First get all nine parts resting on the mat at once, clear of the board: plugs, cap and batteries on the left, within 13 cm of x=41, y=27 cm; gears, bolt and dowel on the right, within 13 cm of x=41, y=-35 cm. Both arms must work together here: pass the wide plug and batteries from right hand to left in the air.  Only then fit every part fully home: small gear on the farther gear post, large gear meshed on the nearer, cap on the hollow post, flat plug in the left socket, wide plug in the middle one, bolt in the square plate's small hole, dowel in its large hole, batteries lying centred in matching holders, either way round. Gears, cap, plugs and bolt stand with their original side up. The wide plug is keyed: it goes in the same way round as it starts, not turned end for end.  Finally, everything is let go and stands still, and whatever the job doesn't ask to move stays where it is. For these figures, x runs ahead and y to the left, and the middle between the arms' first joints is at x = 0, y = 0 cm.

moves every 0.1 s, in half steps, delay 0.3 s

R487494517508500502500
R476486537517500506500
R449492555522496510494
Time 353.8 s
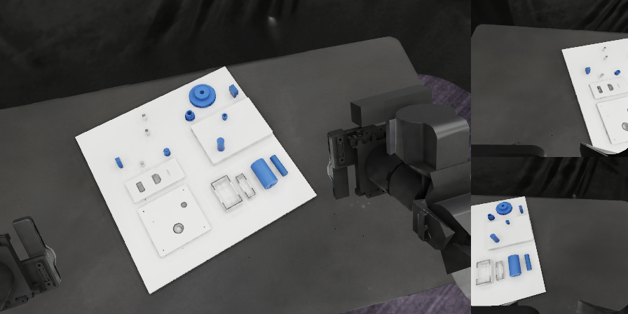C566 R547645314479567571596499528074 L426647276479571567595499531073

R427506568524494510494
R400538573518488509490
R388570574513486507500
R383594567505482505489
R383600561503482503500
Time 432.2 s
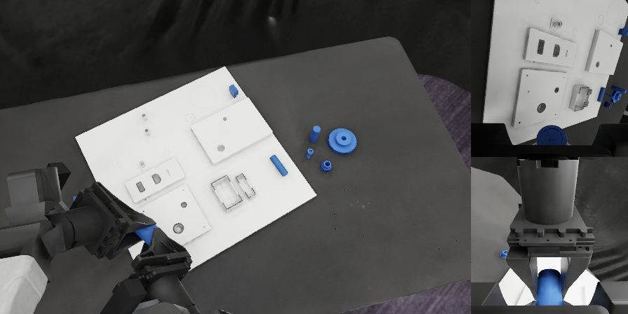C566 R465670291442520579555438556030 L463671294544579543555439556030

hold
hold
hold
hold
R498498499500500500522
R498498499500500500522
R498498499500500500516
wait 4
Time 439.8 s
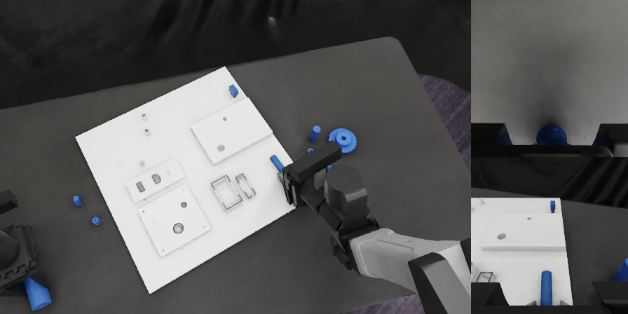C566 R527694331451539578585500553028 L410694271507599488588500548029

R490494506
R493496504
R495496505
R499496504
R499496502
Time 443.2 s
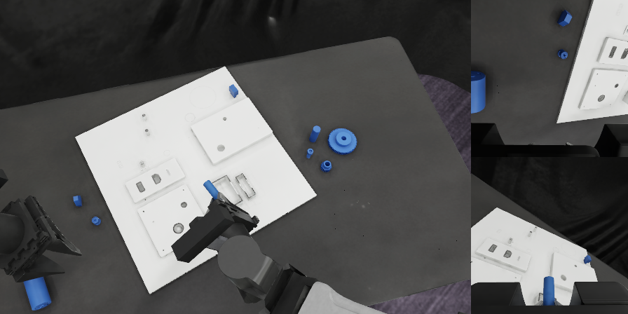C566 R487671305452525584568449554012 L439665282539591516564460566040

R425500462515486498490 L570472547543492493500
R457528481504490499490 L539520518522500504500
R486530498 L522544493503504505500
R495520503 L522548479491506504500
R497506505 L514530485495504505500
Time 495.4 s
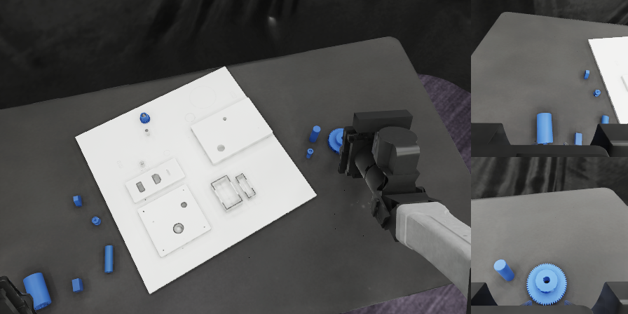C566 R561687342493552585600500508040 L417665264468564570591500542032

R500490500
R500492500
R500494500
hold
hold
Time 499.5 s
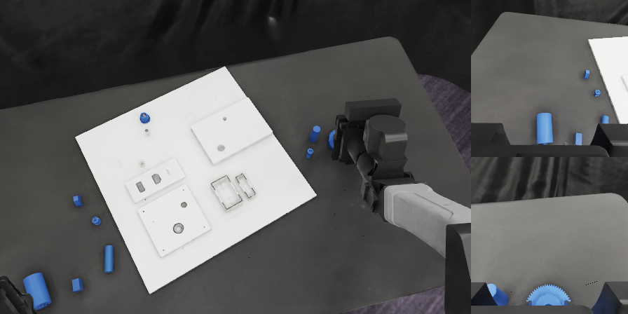C566 R560692351492550586600500509031 L417665264468564570591500542032

R500502500500500500491
R500502500500500500491
R501488498
R501474498
R501456498
R501436498
R502422494
R503412490
R499408487
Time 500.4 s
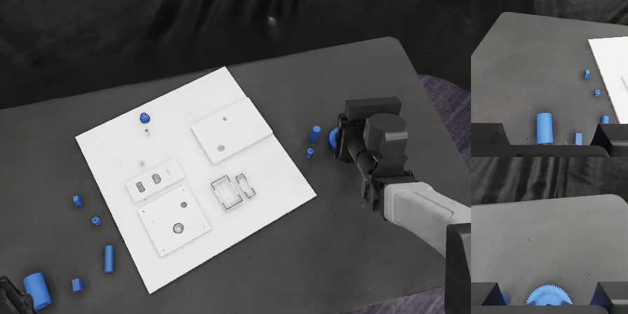C566 R560690352492551586600500509030 L417665264468564570591500542032

R496414484496502501490
R461426482494498500490
R431434480494492500490
R388456479498484501490
R366470482499480502490
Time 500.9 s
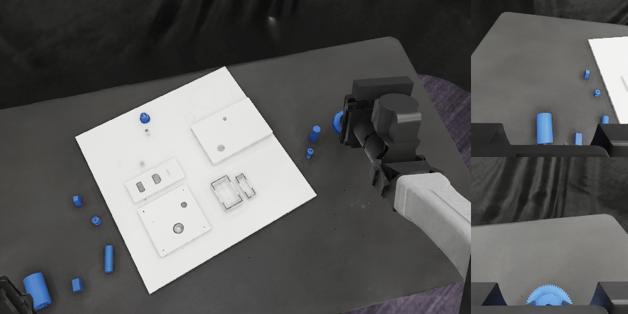C566 R558674355491547588599500510030 L417665264468564570591500542032

R358484484500478500490
R358494490500476500490
R361512495496476499490
R365524494495476497490
R363522495495476497490
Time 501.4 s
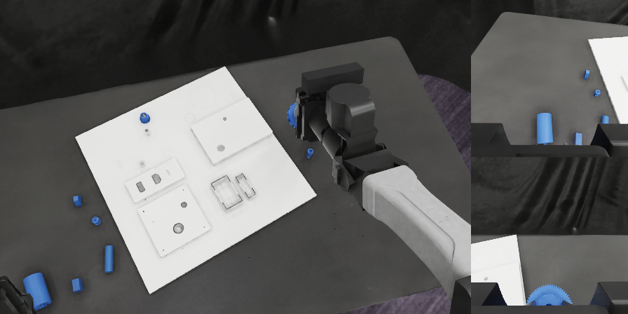C566 R527666353473544586595501530030 L417665264468564570591500542032

R360512497499476498490
R358506498501476498490
R360508497499474498490
R358514496499474496490
R359520494498472493490
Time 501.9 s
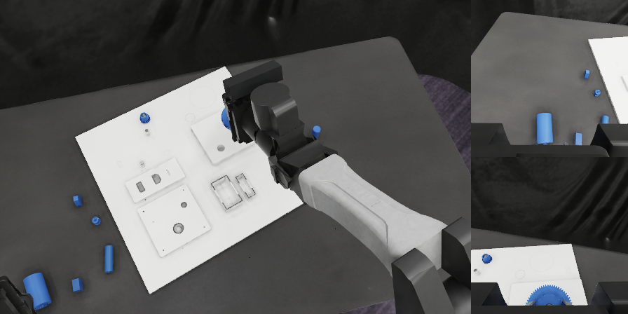C566 R494669353455542579587502549030 L417665264468564570591500542032

R362524491496472493490
R364528490496470491490
R392538495500476494490
R419548502502482494490
R467570502500490494490
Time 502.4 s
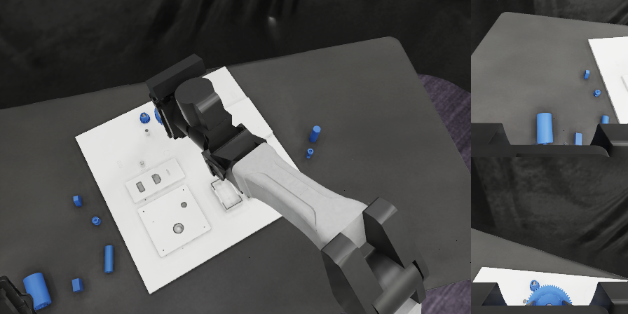C566 R461667354440536571577502564030 L417665264468564570591500542032

R494578507498496491490
R512576501497498489490
R517574496493498488490
R517560496495498488490
R517548498497498489490
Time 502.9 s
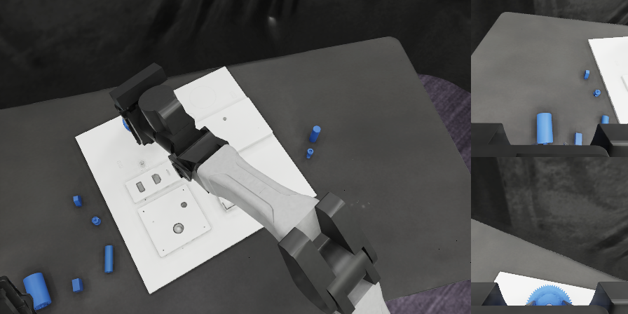C566 R450676354435536567573502569030 L417665264468564570591500542032

R517540498496498491490
R515534500498498491490
R515534500498498491490
R515534500498498491490
R515532500498498493490
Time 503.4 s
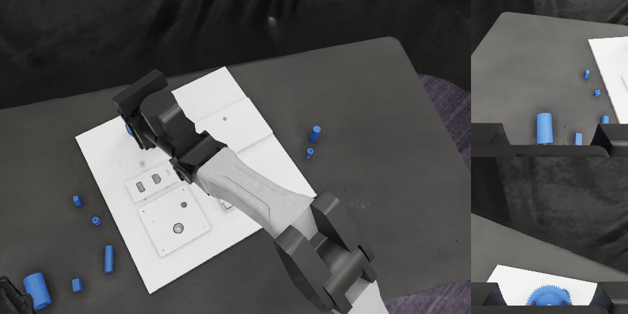C566 R451679353436538566573502569030 L417665264468564570591500542032

R510522501
R504512499
hold
R501496502
R501494502
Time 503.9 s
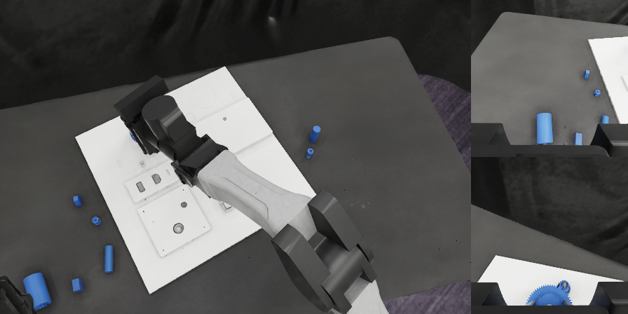C566 R452684352436542565572500570030 L417665264468564570591500542032

R501494502
R501496502
R501496502
R501496502
hold
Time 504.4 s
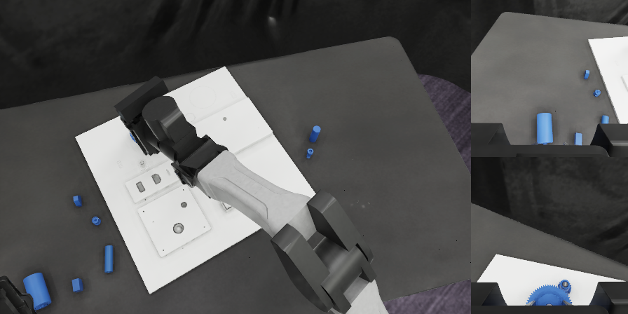C566 R452684352436541565571500570030 L417665264468564570591500542032

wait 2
R500496500
R500500500
R500504500501500498490
R500506500
R502510501
R502512501
R502514501
R502518501
R499518502
R499520502
R499522504
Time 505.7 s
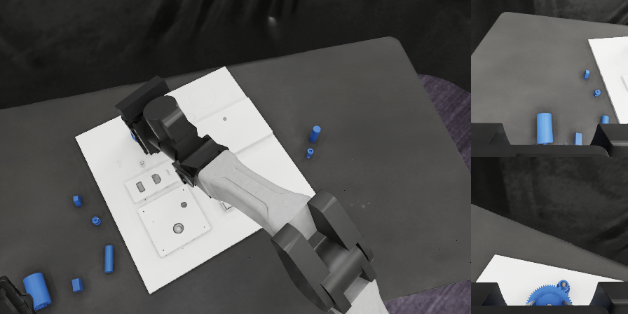C566 R452684353436541565571500570030 L417665264468564570591500542032

R499520504
R499514504
R499508504
R499508502
R499508502
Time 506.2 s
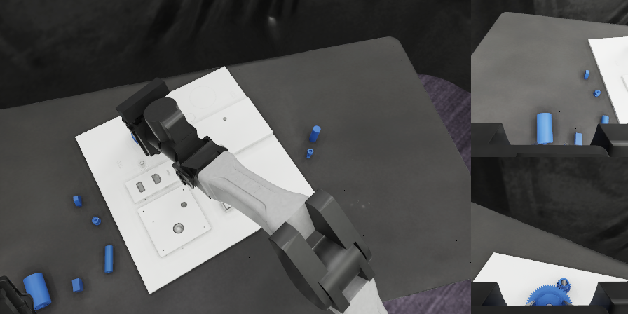C566 R452686353436541565571500570030 L417665264468564570591500542032

R499508502
R499508502
R500508500
R500508500
R500508500
R502508499
